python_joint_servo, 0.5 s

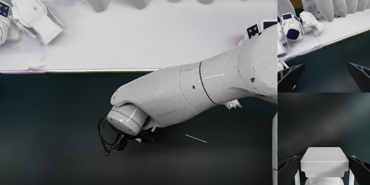R joints 6 -84 -43 -102 26 22 40, 272 23 48, -6 4 -100, 51 86 1, 76. L joints 122 -78 -154 -122 2 28 -82, 260 419 205, 76 -29 -58, -39 -92 -5, 90. Camera 144 1 836, 31 0 -95, 0 -100 0
right.servo_j([0.100, -1.468, -0.754, -1.784, 0.455, 0.392, 0.701])
right.gripper.move(0.076)
left.servo_j([2.133, -1.367, -2.680, -2.123, 0.028, 0.497, -1.431])
left.gripper.move(0.090)

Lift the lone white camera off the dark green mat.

right.servo_j([0.084, -1.266, -0.672, -1.673, 0.638, 0.163, 0.800])
right.gripper.move(0.035)
